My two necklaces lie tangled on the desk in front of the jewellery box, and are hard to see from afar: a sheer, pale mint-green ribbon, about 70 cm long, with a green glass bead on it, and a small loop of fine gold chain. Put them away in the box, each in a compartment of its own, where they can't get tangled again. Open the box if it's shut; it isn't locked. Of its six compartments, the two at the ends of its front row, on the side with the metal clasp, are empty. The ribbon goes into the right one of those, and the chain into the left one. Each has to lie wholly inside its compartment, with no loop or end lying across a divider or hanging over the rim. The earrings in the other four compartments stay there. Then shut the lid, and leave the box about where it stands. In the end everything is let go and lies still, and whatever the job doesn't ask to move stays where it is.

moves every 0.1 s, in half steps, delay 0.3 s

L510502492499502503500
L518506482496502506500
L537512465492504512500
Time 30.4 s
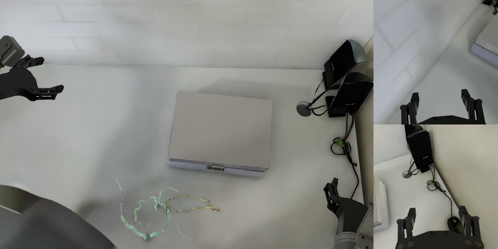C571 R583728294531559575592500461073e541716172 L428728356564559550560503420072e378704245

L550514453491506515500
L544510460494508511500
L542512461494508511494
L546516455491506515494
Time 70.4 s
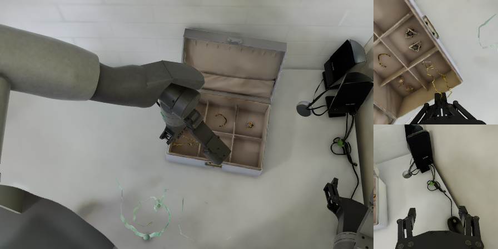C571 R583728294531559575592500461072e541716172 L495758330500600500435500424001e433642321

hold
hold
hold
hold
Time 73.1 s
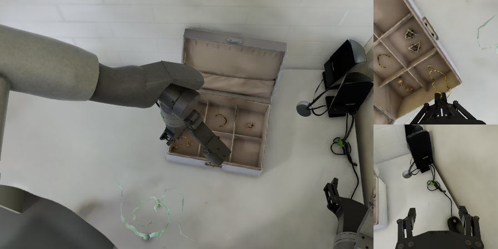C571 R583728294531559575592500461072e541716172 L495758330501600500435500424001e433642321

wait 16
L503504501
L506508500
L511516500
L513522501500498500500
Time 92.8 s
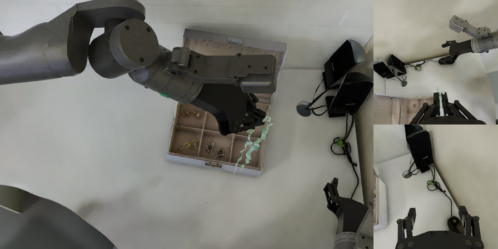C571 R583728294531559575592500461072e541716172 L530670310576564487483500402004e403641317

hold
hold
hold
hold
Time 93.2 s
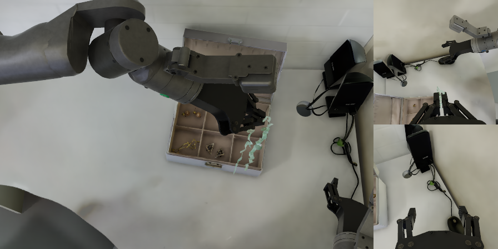C571 R583728294531559575592500461072e541716172 L530670310576564487483500402004e403641317

hold
hold
hold
hold
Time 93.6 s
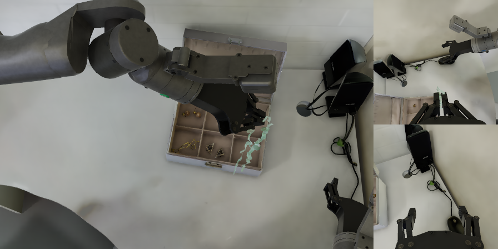C571 R583728294531559575592500461072e541716172 L530670310576564487483500402004e403641317

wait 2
L503500507499500498500
L507500512
L513502525498500496500
L518504532
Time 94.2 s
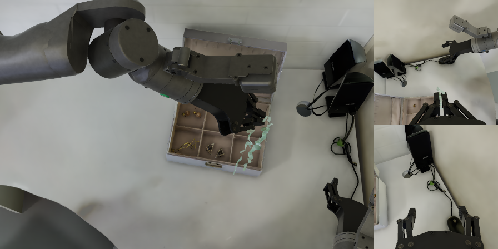C571 R583728294531559575592500461072e541716172 L531670310576564487483501402004e403641317

L521508541498500494500
L525510544497500493500
L520524537498500494500
L518534527498500494500
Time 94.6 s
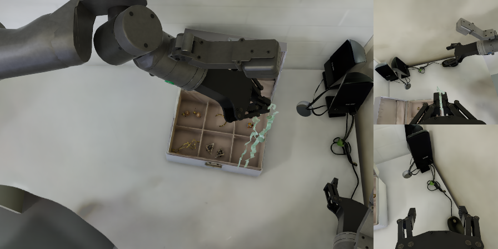C571 R583728294531559575592500461072e541716172 L533670316578562487482501402004e404641318

L512550512
L507560506497500497500
L504564500
L502566499498500496500
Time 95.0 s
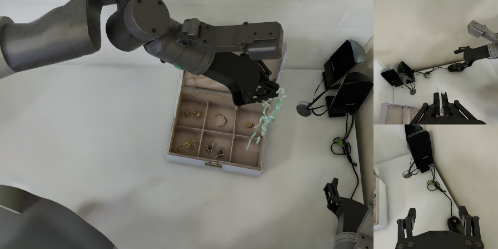C571 R583728294531559575592500461072e541716172 L537673322581558486482501402004e406643319

L503566497e497542499
L500570496e500544500
L504564494
L505564496497500499500
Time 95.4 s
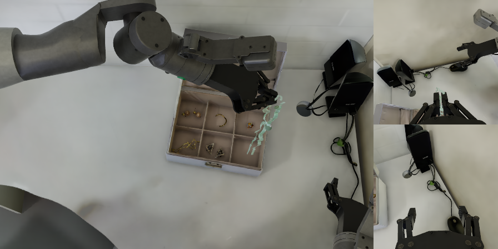C571 R583728294531559575592500461072e541716172 L539684324582555486482501402004e406648319

L504566498
L503568497
L505566496
L503566497
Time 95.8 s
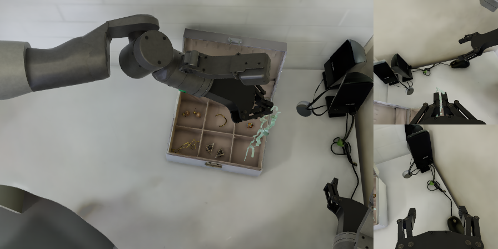C571 R583728294531559575592500461072e541716172 L539699324583554486482501402004e406656319

L504566498e509538496
L504566498e509540496
L507562495
L507560495
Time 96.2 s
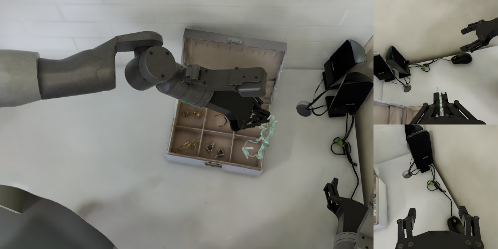C571 R583728294531559575592500461072e541716172 L540711324583554486482501402004e407661319

L505562496
L505562496499500503500
L505562496499500507500
L506560493498500510500
